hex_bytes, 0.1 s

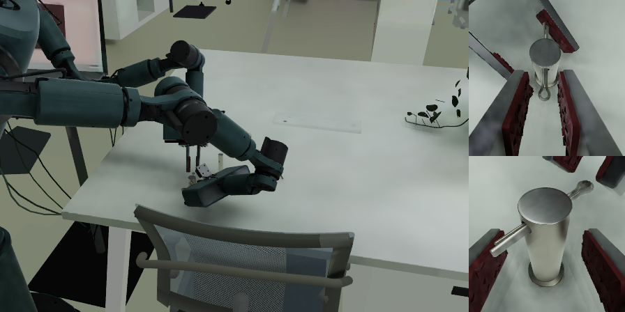R -102 716 978, -59 50 63, 73 1 68, 42. L -104 677 1010, -1 80 -60, -100 2 4, 15. Camera 754, 0 54 84, 100 0 0

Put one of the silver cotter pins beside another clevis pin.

7F981F7657DF80581B8487367F37597D0776846C47
